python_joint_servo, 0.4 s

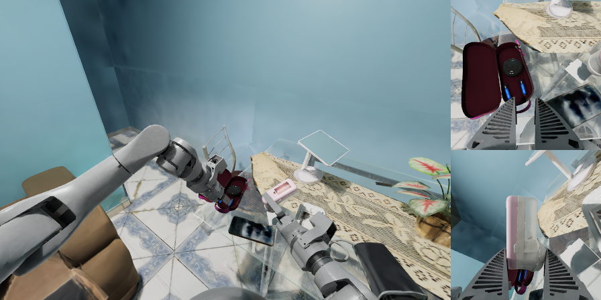R joints -28 -67 -120 -131 99 75 -11, 350 -149 112, 95 24 -19, -2 -55 -83, 74. L joints 30 36 41 -110 -91 78 39, 402 22 78, 40 -35 -85, -66 -75 0, 37. Base. Camera -119 24 604, 87 -1 -50, -1 -100 1
right.servo_j([-0.484, -1.163, -2.097, -2.281, 1.722, 1.312, -0.193])
right.gripper.move(0.074)
left.servo_j([0.527, 0.627, 0.710, -1.913, -1.593, 1.370, 0.688])
left.gripper.move(0.037)
base.move(0.000, 0.000, 0.000)

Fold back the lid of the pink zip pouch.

right.servo_j([-0.607, -1.166, -1.962, -2.322, 1.851, 1.302, -0.080])
right.gripper.move(0.040)
left.servo_j([0.416, 0.641, 0.819, -1.847, -1.655, 1.362, 0.668])
left.gripper.move(0.026)
